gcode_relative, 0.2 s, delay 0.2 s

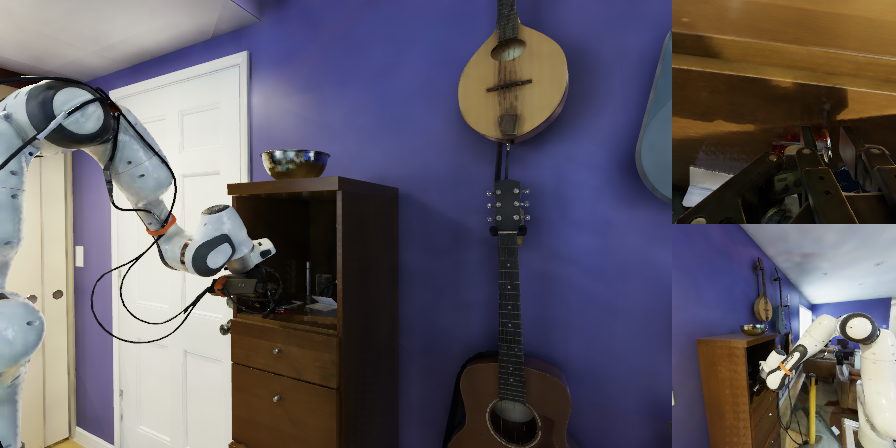R 630 22 241, 58 4 -82, -18 98 -7, 23. Camera -151 -720 494, 84 55 -1, 55 -84 0

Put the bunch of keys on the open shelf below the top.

G91 G1 X-22.9 Y-1.8 Z23.1 A0.0 B0.0 C0.0 S35.3
